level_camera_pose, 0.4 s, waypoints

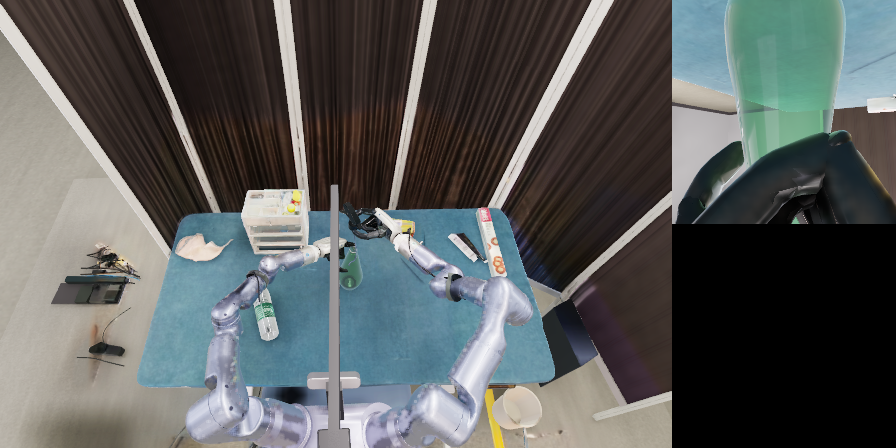R 38 933 638, -98 -18 -9, -9 0 100, 28, tips -18 92 116, -35 117 140, -30 78 86, -50 76 81, -58 75 62. L 31 1159 642, 75 50 -43, 49 0 87, 57, tips 11 83 125, 25 132 144, 26 79 86, 39 79 72, 57 73 66. Camera 1310, -1 82 57, 100 1 0
R510733409402482491491500600028t500500500i500500500m500500500r500500500l500500500 L508790410575550457549500587057t500500500i500500500m500500500r500500500l500500500

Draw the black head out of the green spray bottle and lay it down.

R510720410402482501501500600000 L508790410575550457549500587011
